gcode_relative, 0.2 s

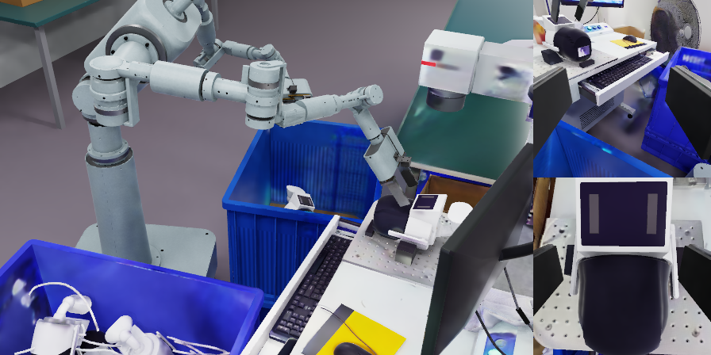R 764 -252 705, 56 -16 -82, -31 -95 -3, 88. L 427 131 724, 30 -94 -19, -95 -32 7, 73. Camera 515 -1621 1666, -9 82 -56, 99 11 0

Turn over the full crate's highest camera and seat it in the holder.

T1 G91 G1 X-24.5 Y7.6 Z36.2
T2 G91 G1 X0.0 Y0.0 Z0.0 A0.0 B0.0 C0.0 S72.6
